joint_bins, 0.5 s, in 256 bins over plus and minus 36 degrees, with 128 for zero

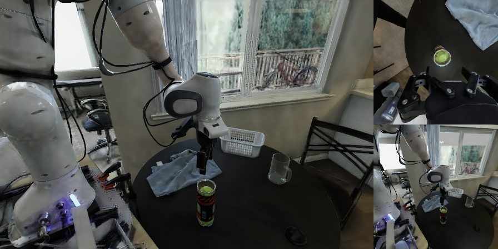R joints -3 16 -20 -143 13 158 30, 422 -200 316, 0 0 -100, 90 44 0, 88. Camera 9 -575 776, 58 68 -45, 74 -67 -4

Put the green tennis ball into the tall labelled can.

done
